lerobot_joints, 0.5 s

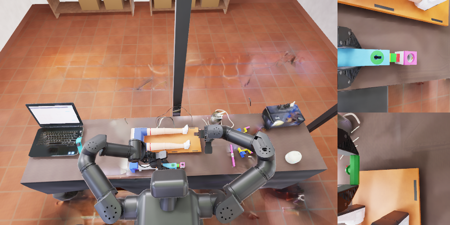R joints -127 -58 141 -112 33 -22 50, 494 -264 116, 43 -4 -90, 5 100 -2, 55. L joints -107 39 -132 -125 76 26 -3, 294 -3 23, 0 -50 -86, -100 -1 1, 30. Camera -82 -1 1339, 53 -2 -84, -4 -100 0
{"right_j1.pos": -126.8, "right_j2.pos": -57.9, "right_j3.pos": 140.8, "right_j4.pos": -111.6, "right_j5.pos": 32.6, "right_j6.pos": -22.5, "right_j7.pos": 50.5, "right_grip.pos": 51, "left_j1.pos": -107.3, "left_j2.pos": 38.9, "left_j3.pos": -132.5, "left_j4.pos": -125.1, "left_j5.pos": 76.2, "left_j6.pos": 26.0, "left_j7.pos": -3.0, "left_grip.pos": 28}

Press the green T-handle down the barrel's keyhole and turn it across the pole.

{"right_j1.pos": -127.1, "right_j2.pos": -44.5, "right_j3.pos": 123.3, "right_j4.pos": -98.9, "right_j5.pos": 5.2, "right_j6.pos": -39.1, "right_j7.pos": 61.9, "right_grip.pos": 42, "left_j1.pos": -107.3, "left_j2.pos": 38.9, "left_j3.pos": -132.5, "left_j4.pos": -125.1, "left_j5.pos": 76.2, "left_j6.pos": 26.0, "left_j7.pos": -3.0, "left_grip.pos": 17}
